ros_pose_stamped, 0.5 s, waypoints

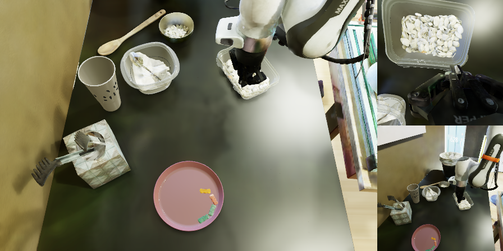R 421 28 102, -3 0 -100, -61 80 2, 10. Camera 537 537 817, 4 -45 -89, -100 -8 0
pose: {position: {x: 0.4212, y: 0.0277, z: 0.1017}, orientation: {x: 0.320, y: -0.947, z: -0.007, w: 0.013}}
gripper: {position: 0.0099}

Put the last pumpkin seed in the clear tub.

pose: {position: {x: 0.4002, y: -0.0241, z: 0.0867}, orientation: {x: 0.324, y: -0.946, z: 0.000, w: 0.004}}
gripper: {position: 0.0000}
